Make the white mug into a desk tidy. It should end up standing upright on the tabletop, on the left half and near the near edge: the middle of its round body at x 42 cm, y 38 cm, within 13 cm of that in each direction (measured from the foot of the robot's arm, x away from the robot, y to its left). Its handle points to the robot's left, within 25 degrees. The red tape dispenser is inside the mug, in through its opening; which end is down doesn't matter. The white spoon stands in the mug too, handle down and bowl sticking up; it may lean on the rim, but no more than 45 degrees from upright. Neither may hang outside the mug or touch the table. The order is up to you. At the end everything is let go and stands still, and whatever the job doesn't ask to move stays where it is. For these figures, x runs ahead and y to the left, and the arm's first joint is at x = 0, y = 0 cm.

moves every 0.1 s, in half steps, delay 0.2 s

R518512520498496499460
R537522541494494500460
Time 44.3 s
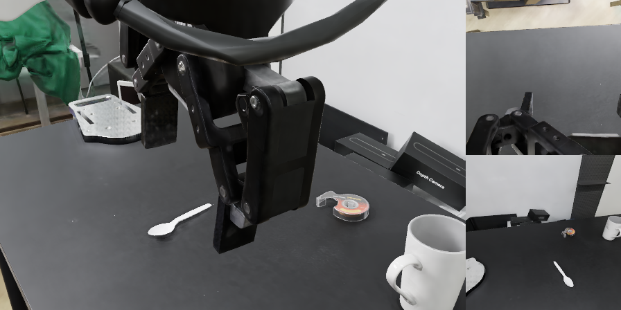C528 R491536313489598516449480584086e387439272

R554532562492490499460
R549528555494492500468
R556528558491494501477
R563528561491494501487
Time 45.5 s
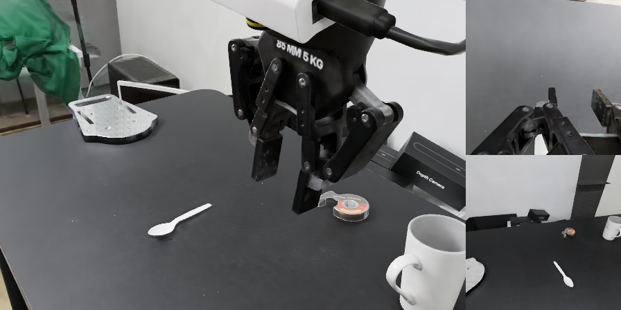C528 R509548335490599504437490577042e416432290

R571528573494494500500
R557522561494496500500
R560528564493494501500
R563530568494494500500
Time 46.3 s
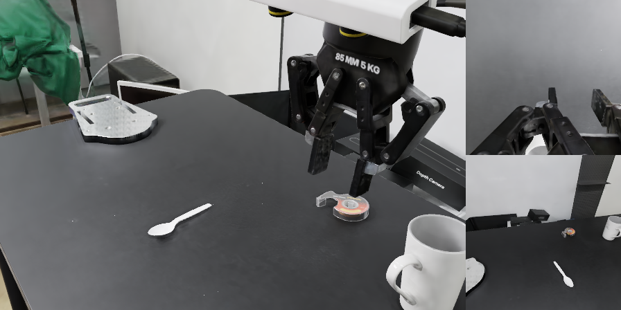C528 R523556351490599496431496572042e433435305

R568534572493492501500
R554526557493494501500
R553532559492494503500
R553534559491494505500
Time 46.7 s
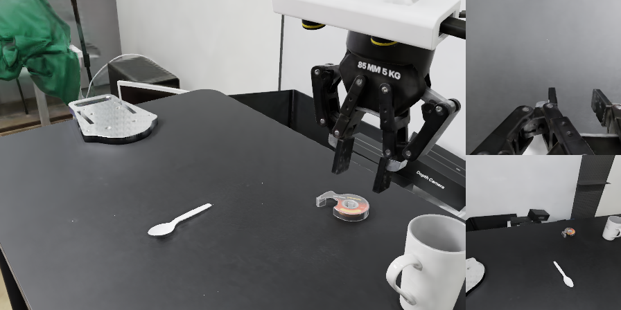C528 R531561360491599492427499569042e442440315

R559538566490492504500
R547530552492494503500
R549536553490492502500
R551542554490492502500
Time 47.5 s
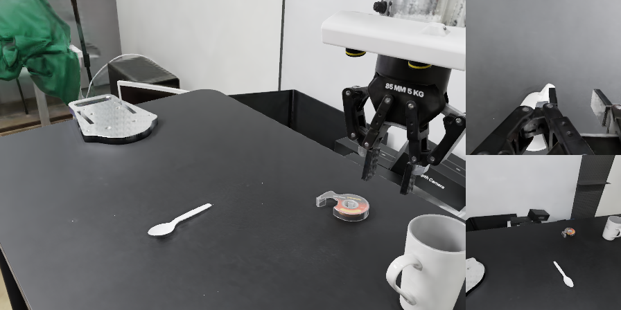C528 R543573376491598485423502563042e457455329

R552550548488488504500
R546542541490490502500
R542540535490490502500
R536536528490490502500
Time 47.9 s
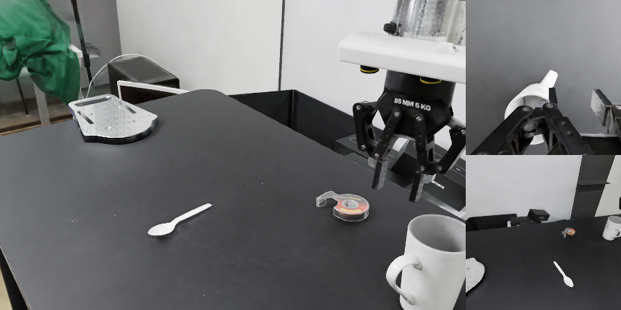C528 R548579381490598482421504561042e462462335

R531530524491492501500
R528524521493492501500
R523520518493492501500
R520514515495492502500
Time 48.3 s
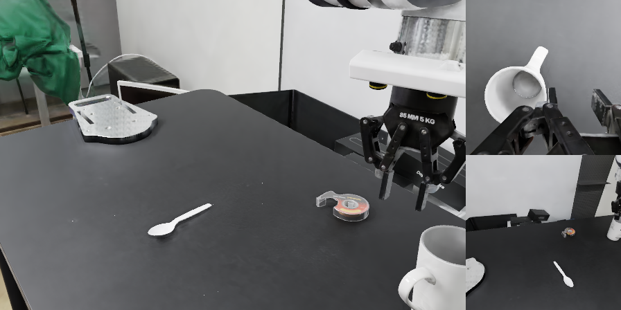C528 R552585385491597479419505559042e466470339

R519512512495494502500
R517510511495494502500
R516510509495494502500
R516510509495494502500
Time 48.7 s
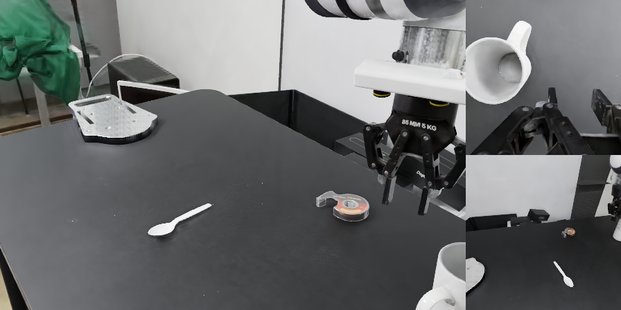C528 R554588387490597477419505558042e468475340

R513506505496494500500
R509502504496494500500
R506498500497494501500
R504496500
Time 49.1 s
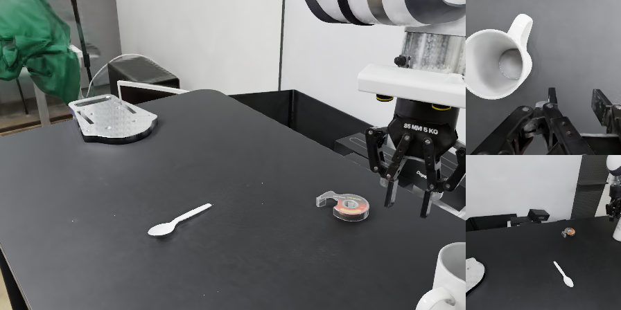C528 R555590388491597476418506557042e469478341

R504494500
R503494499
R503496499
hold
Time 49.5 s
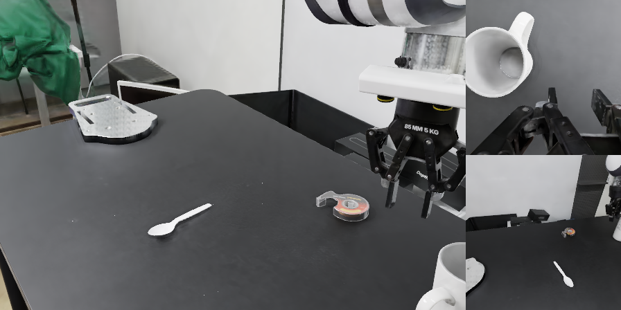C528 R555589388491597476417506556042e469478342

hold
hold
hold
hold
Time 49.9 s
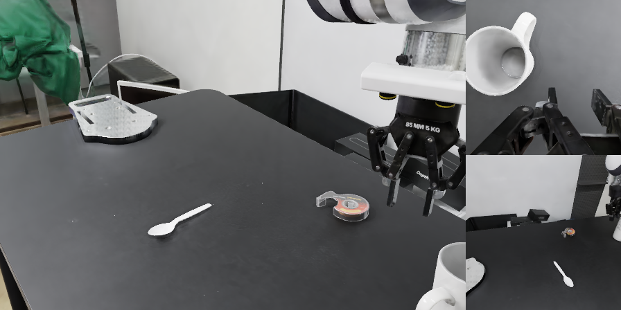C528 R555589388491596475417506555042e469479342

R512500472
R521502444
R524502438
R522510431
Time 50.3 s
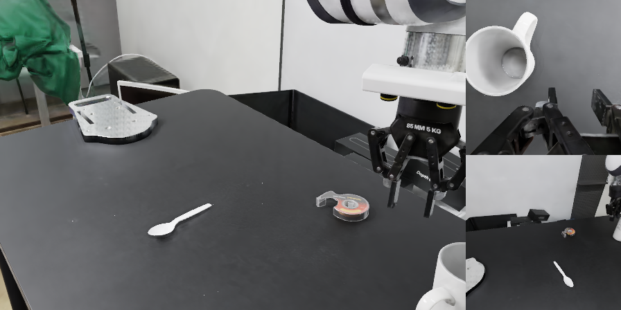C528 R557589386491596475416506555042e470479341

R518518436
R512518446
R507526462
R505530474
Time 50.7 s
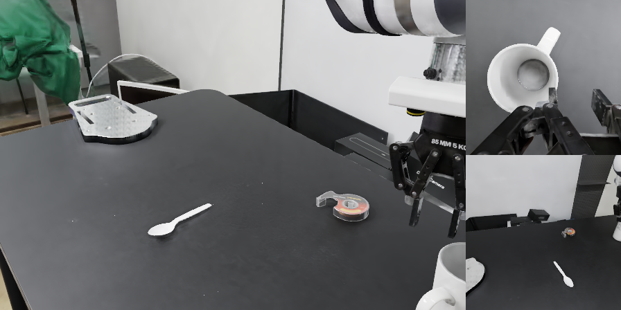C528 R561592376489596475417505555042e472479338

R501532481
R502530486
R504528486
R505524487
